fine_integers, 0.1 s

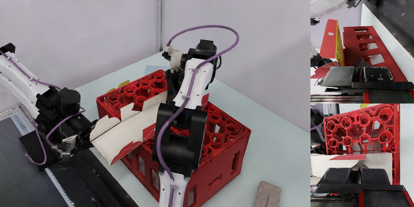R 306 14 233, -8 73 -68, 98 -7 -18, 0. L 105 35 153, 17 -95 -26, -11 25 -96, 0. Camera -179 -491 817, 49 58 -65, 77 -64 1
30595,1430,23348,-18187,-15678,-5920,0,10471,3470,15258,-2979,24303,-18669,0

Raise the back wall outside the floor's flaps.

30423,1573,22265,-18316,-15719,-5681,0,10090,2774,18596,-1512,23065,-19914,0
